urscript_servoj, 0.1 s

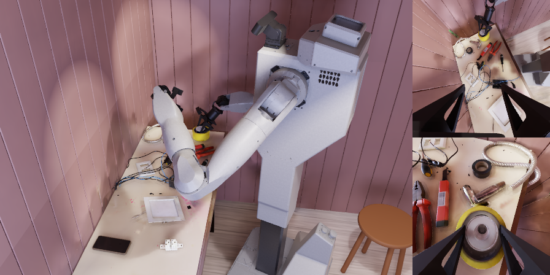R joints -3 -36 18 88 -11 -34 34, 579 -263 58, 49 44 -75, 66 -75 -1, 64. L joints 32 54 -31 -118 3 38 73, 512 148 391, 18 -56 -81, -98 1 -22, 73. Torso joints -170. Base. Camera -358 1457 1335, 38 -73 -56, -89 -46 0
servoj([-0.0589, -0.6320, 0.3166, 1.5381, -0.1883, -0.5925, 0.5930]) # right
rq_move(74) # right
servoj([0.5590, 0.9438, -0.5467, -2.0554, 0.0468, 0.6605, 1.2763]) # left
rq_move(49) # left
set_torso([-0.170])
set_base([0.000, 0.000, 0.0000])

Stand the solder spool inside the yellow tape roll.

servoj([-0.0638, -0.6318, 0.3164, 1.5390, -0.1885, -0.5926, 0.5950]) # right
rq_move(56) # right
rq_move(45) # left
set_base([0.000, 0.000, -0.0001])
